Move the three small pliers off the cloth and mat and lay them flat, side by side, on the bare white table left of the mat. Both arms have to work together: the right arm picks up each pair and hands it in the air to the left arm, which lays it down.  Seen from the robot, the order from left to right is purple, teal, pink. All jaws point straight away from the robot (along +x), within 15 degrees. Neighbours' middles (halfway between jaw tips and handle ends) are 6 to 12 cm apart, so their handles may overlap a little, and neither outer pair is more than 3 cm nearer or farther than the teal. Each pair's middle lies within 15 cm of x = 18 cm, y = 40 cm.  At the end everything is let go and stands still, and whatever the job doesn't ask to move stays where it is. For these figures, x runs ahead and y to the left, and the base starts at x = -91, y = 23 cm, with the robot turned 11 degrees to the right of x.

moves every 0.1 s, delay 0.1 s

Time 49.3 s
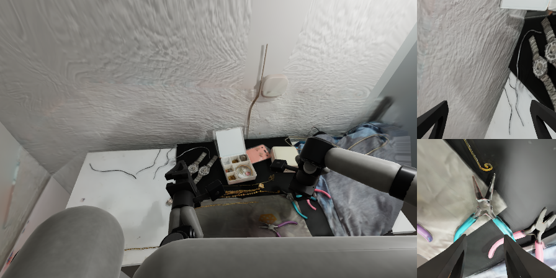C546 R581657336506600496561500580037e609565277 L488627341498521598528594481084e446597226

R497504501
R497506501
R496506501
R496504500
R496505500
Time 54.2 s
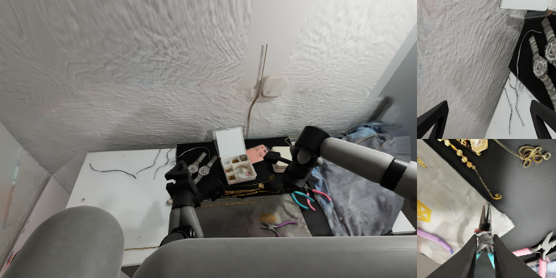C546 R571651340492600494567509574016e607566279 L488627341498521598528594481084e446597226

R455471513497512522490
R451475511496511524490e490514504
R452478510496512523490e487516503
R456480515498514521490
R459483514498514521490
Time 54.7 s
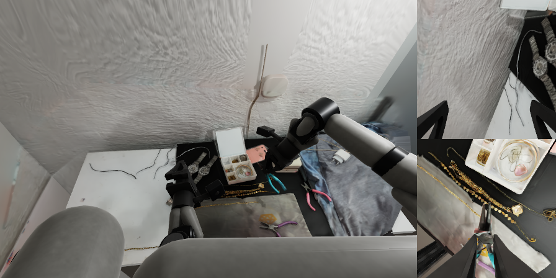C546 R550635348454589497572539557016e602573280 L488627341498521598528594481084e446597226

R456489509496514521490
R454490508496515521490
R454490510496517520490
R454492509494517519490e447534491
R453492509493517519490e442526493
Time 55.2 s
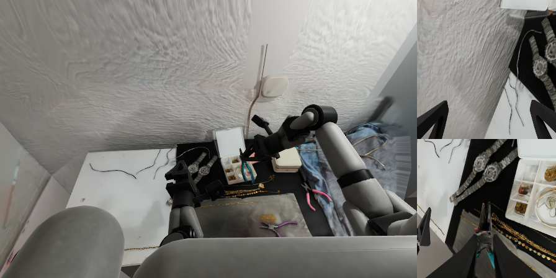C546 R531630355429569510568565533016e583591277 L488627341498521598528594481084e446597226

R457493511493518518490
R458496511492519518490
R454499508490518518490
R455500511490518518490
R457500514491519518490
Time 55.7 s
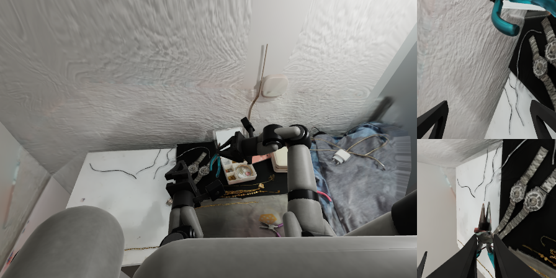C546 R510628361418549528552585504016e552600273 L488627341498521598528594481084e446597226

R459503514491520517490
R460506513491520517490
R475505506494511510490
R488501500498502504490
R499498501
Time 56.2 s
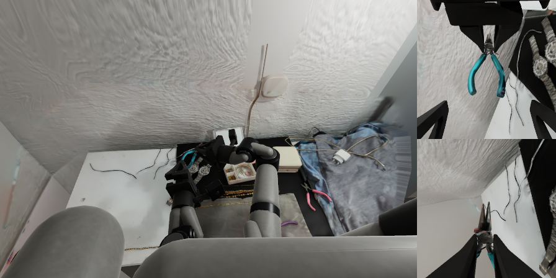C546 R494631365418535545529594480016e533598268 L488627341498521598528594481084e446597226

R499497502
R499497502
R499497502
R499497501
R499498501
hold
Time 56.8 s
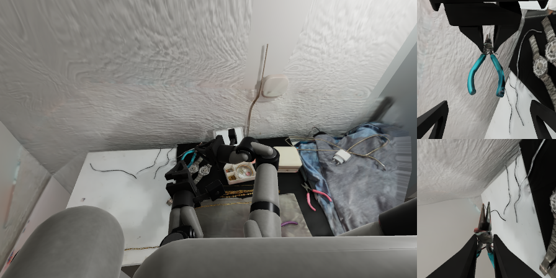C546 R494631366418535545529594481016e533598269 L488627341498521598528594481084e446597227

hold
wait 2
L500499513494500500500
L501498523490500500500
L499494521494500500500
L499496516497500500500
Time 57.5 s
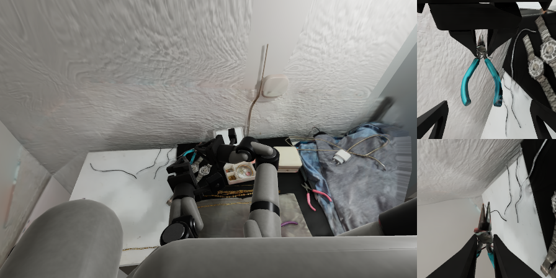C546 R494630366418534545529594481016e533598269 L488628346499529596528592473084e445597231

L499501514497499500500
L499503514497499500500
L499500511
L499501508
L499504507
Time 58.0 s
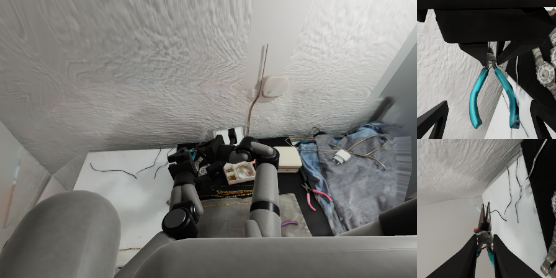C546 R494630366418534545529594481016e533598269 L488627352498532595528591470084e446598236

L500504507
L500501508
L500501508499500499500
L499501508
L499501505500500500460
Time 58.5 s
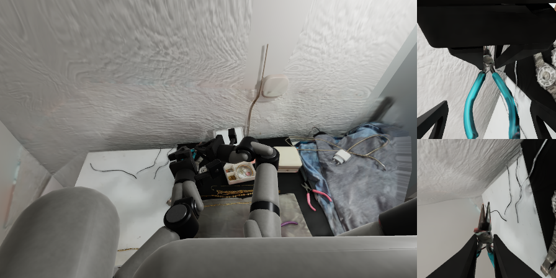C546 R494630366418534545529594481016e533598269 L488629355498533594529591469084e448599238

L500500503500500500460
L500500501500500500460
L500499501500500500460
L500499500500500500460
L500499501500500500460
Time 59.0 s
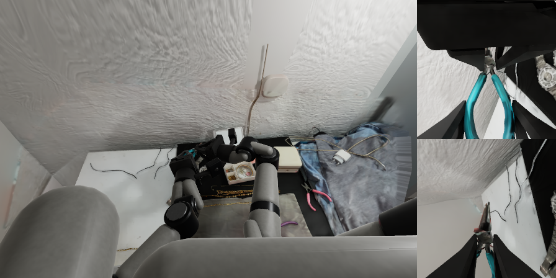C546 R494631366418535545529594481016e533598269 L488629356498533594529591469046e448599239

L500499500500500500460
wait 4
R500499499500500500522
R500499500500500500522
R500501499500500500519
hold
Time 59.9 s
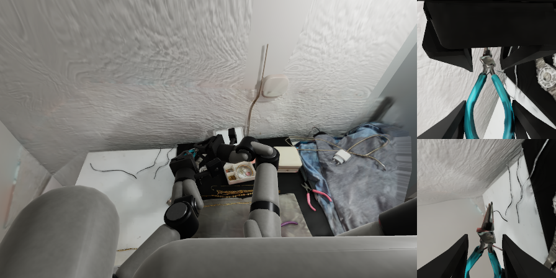C546 R494630366418534546528594481035e533598269 L488629356498533594529591469046e448599239

hold
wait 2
R512496493501498498500 L493500499500498497490
R523491486503496497500 L485502497499496493490
R528491482507491494500 L473502496500493488490
R528498480509487492500 L468505492500492484490
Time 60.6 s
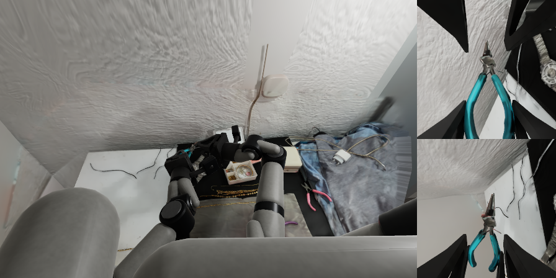C546 R498626363416533543531594487036e536599268 L483629357496534594536588470046e448599237

R526500479511483490500 L459509491500490481490
R526496481513481487500 L457510490500490479490
R523497480512480484500 L455512489498490477490
R523499480511481482500 L457512488498491476490
R524503479509482480500 L459514486496493477490
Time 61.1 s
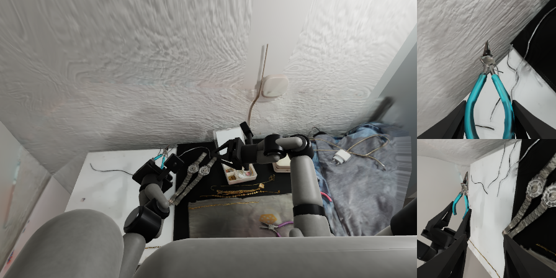C546 R510626353414544525548586516036e560602267 L460634353492537592570568478046e451600225

R524505479507482479500e559483508 L460517483495494477490
R524506479505482479500e557476513 L460519480494493477490
R529507482505483477500 L461521477493492477490
R530508482504483477500 L463523476493491477490
R528507479503482478500 L461524476494490478490
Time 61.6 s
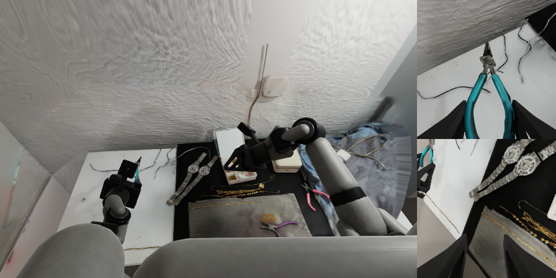C546 R521629343429570505565563543036e586593271 L439642344498548588594532485046e456601218

R531509477503482478500e543457515 L465527478496491481490
R534511476503482478500e541452515 L469529480496492483490
R540514477504483478500 L478527486498494487490
R541515476505483479500 L483523492500495491490
R538518472505482480500 L493517499501498495490
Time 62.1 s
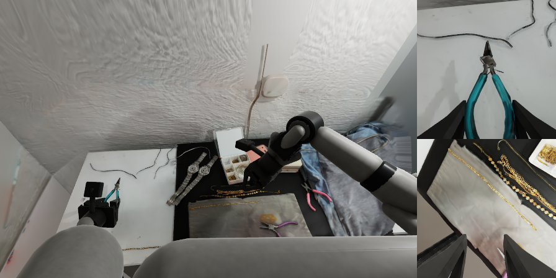C546 R536636329460591490565535568036e603575277 L423658332501555583600502498046e460602217

R538520472506482481500e520458502 L497513502
R539522474507481482500e516461502 L500508504
R541523479509481482500 L502506504
R538524479508481483500 L501504503
R533526476506480484500 L502504502
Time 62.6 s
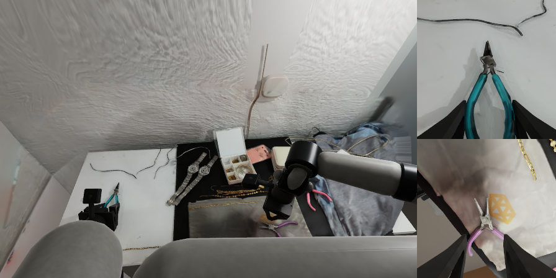C546 R553648314495600494543508590036e610559278 L421664332501555584600499500046e461603220

R519515488504488491500 L502501502
R509503501502498497500 L502500502
R501496508 L502499502501501501540
R502498504 L502500502501501501540
R502499502 L501500501500500500539
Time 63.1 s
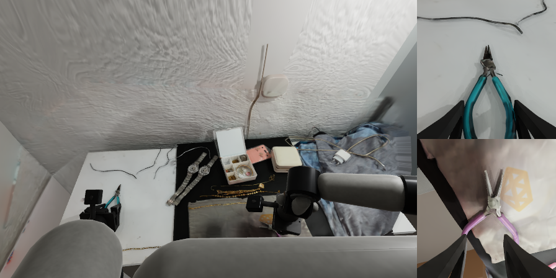C546 R559654308505600497531501595036e611557277 L422665332501554584600500499061e461603221

R502498502 L501500501500500500518
R502498501
R502499501
hold
hold
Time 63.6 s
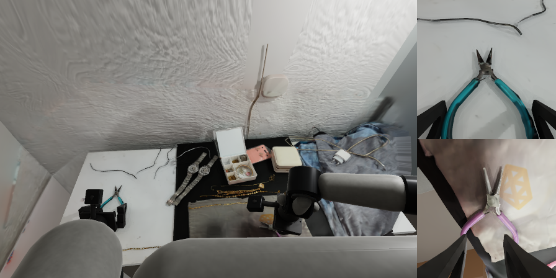C546 R560654309506600497531501595036e610557277 L422665333501554584600500499088e461603221

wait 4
R495507504 L500493499
R490515508500502499500 L500487498
R490511507 L500488499
R490510501 L497490496
R495513501499501500500 L498490494
R497511501 L498490496
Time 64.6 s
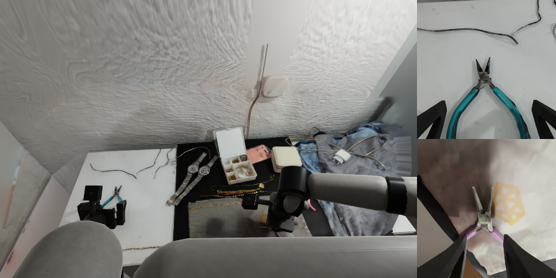C546 R557659312506600498533500594036e607561279 L422660333501553585600500499088e461603220

R496508500 L499490497
R496507500 L499490496
R498508499e495501505 L499489496
R497505498e495499505 L500494497
R498503499 L499495497
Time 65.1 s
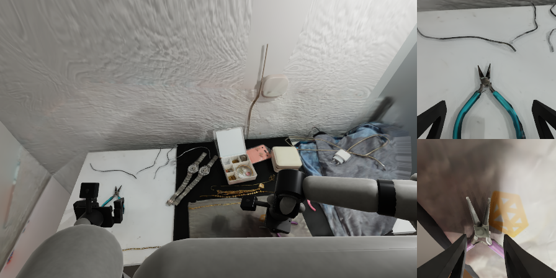C546 R557663312506600497535500594036e605564280 L422656333500553585600501499088e462603217

R497503500 L499494497
R499504499 L499491497e506500498
R499504498 L499491497e507501498
R498504497 L499494497
R498503497 L499498497
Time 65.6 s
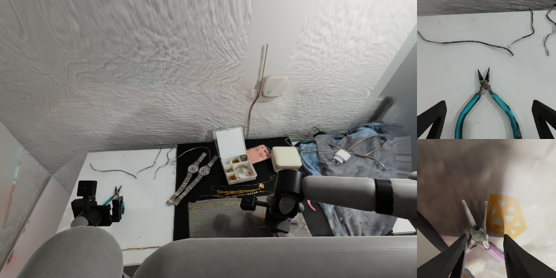C546 R557664313506600498535500594036e605564280 L422652333501553585600500499088e463603217

R498502498 L498500497
R499502497 L498500497
R499501497 L498500497
R498501497 L498500497
R498501498 L499499498
R499500498
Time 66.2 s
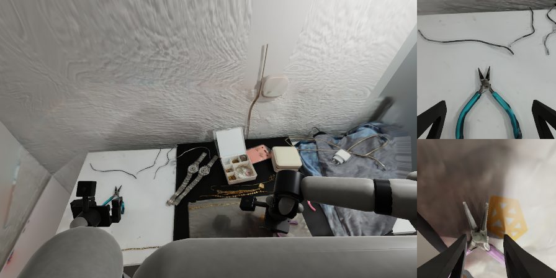C546 R556664313506600498534500594036e605564281 L422652332501553585600500499088e463603216

R501500498
hold
hold
hold
R500499500500500500463
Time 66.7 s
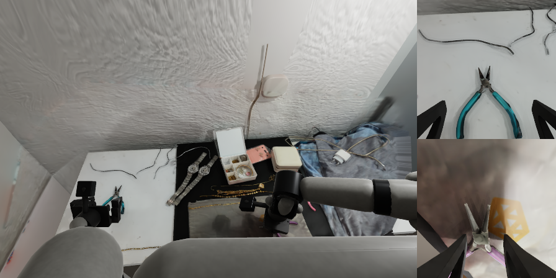C546 R556664313506600498534500594036e604564281 L422652332501553585600500499088e463603216

R500499500500500500463
R500499500500500500477
R500499500500500500485
R500499500500500500485
R500499500500500500485
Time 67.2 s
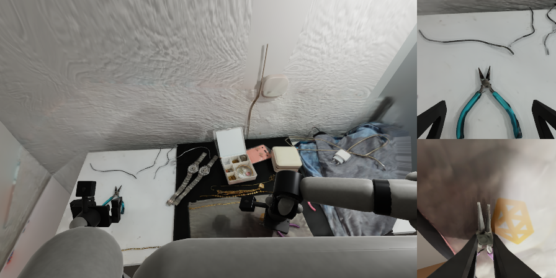C546 R556664313506600498534500594015e605564281 L422652332501553585600500499088e463603216

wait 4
R499491500 L517487509502504510496
R499482501 L535474517505509519500
R495473505498504503490 L546469524508511522500
R492469512498507506490 L539472522509509524500
R486467519498511510490 L539476519510507524500
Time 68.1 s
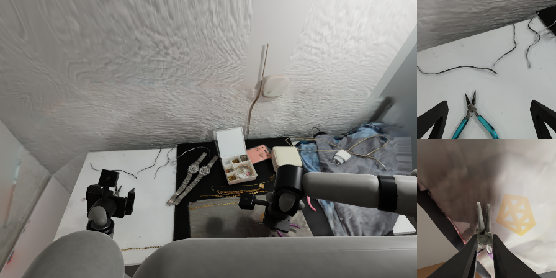C546 R554658312503600495537504593015e606562281 L435643338497547588596526490085e462602214

R481467521496513513490 L539477517511506524500
R477470522495515516490 L541479514511506523500
R474473520494517517490 L544479511510507524500
R472476520494517518490e498504502 L548478507509508524500
R472478521495516518490e497504503 L549480503507508524500
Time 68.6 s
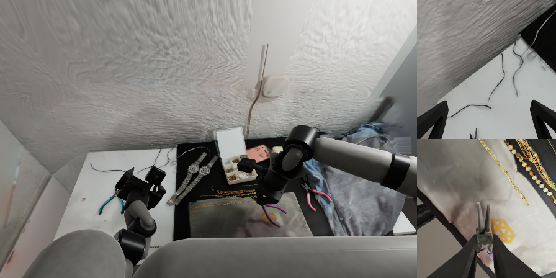C546 R543642324474596490556523579015e608562281 L456635344491530595575565487085e459601215

R471480526496517518490 L549485497504508524500
R472480531497518518490 L551486494503509525500
R470485524496518518490 L552487493502510524500
R471487522495518517490 L551490492501511523500
R472488523495519517490 L529493496501507514500
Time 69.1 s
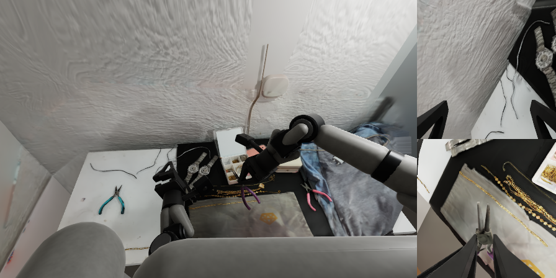C546 R528633336443582495566549557015e604569281 L483629341495522597537591481085e455600218

R472489524495519517490 L508497500501503504500
R472492523494519517490
R473493523493519516490
R474494524492520516490
R474495524492520515490e485512500
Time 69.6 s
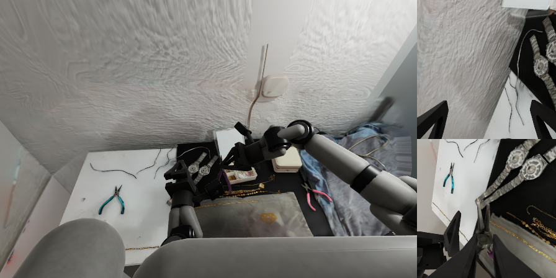C546 R514628347423562510562573529015e597580279 L487627341498521598529594481085e454599219

R475498523492520515490e485510501
R476500522492519514490
R475500524492519515490
R473504522491519515490
R475504524491520515490e477511500
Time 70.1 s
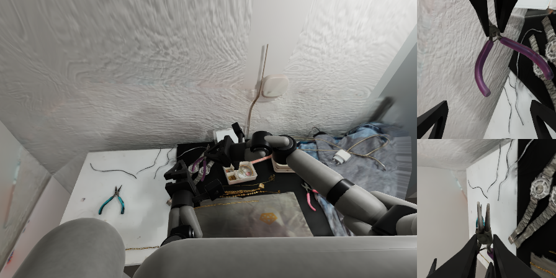C546 R501628358416544531545589498015e588587278 L487627341498521598529594480085e453599220

R474503524491520515490e477508502
R484501514496511509490 Le504501497
R492495506499504504490 Le504501497
R498497501
R500497502
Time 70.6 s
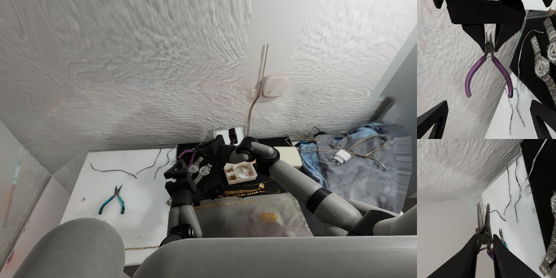C546 R494630366418535546529594482015e580591278 L487627341498520598529594481085e454599220

R500498501
R500499501
hold
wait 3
L500500510497501503505
L499499519494501506505
